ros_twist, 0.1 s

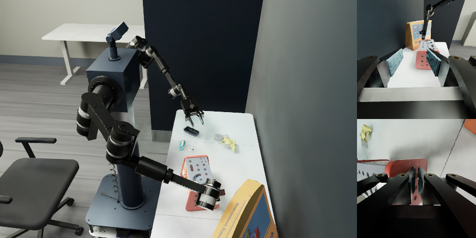R 549 -399 117, 6 53 -85, 24 -83 -50, 5. L 445 39 245, 37 -91 -20, -93 -36 -9, 51. Camera 478 -1311 1198, -9 82 -56, 99 11 0

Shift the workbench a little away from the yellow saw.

right_twist: {linear: {x: 0.007, y: 0.051, z: -0.003}, angular: {x: 0.00, y: 0.00, z: 0.00}}
right_gripper: {position: 0.007}
left_twist: {linear: {x: 0.000, y: 0.000, z: 0.000}, angular: {x: 0.00, y: 0.00, z: 0.00}}
left_gripper: {position: 0.052}
